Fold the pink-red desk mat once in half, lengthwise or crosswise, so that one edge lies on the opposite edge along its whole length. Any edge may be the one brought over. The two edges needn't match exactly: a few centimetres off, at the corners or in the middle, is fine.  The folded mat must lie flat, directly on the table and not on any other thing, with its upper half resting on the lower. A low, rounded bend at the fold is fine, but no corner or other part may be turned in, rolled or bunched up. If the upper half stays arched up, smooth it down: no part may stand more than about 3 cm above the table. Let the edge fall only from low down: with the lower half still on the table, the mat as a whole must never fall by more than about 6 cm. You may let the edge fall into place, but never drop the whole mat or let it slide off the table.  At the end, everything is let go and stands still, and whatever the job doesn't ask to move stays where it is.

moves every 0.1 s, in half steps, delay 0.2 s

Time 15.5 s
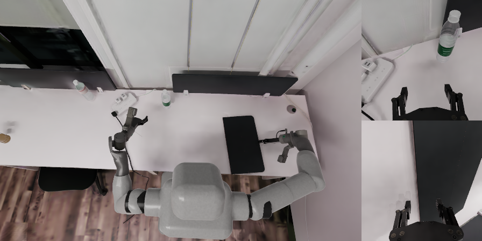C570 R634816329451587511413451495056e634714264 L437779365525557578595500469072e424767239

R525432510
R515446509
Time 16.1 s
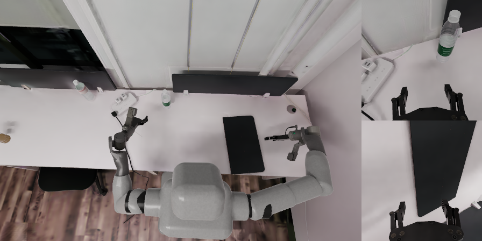C570 R640801330452587512412452494071e637707261 L437779365525557578595500469072e424767239

R501498504
R501498504
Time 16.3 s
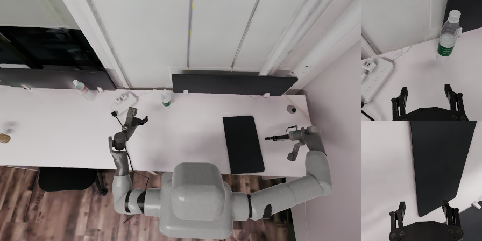C570 R640801330452587512412452494071e637707261 L437779365525557578595500469072e424767239

R501498504
hold
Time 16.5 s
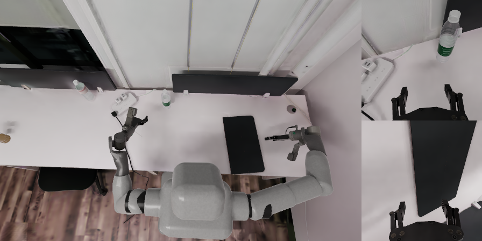C570 R640801330452587512412452494071e637707261 L437779365525557578595500469072e424767239

hold
hold
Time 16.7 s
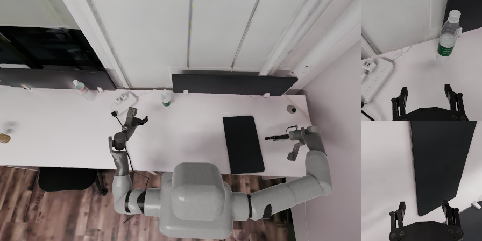C570 R640801330452587512412452494071e637707261 L437779365525557578595500469072e424767239

hold
hold
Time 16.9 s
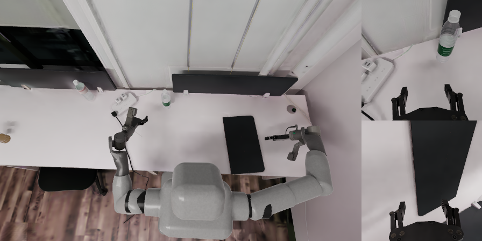C570 R640801330452587512412452494071e637707261 L437779365525557578595500469072e424767239

hold
hold
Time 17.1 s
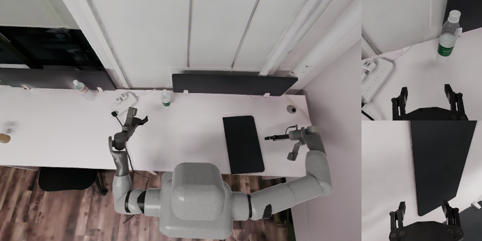C570 R640801330452587512412452494071e637707261 L437779365525557578595500469072e424767239

hold
hold
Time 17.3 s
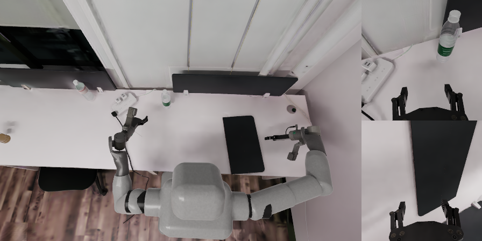C570 R640801330452587512412452494071e637707261 L437779365525557578595500469072e424767239

done
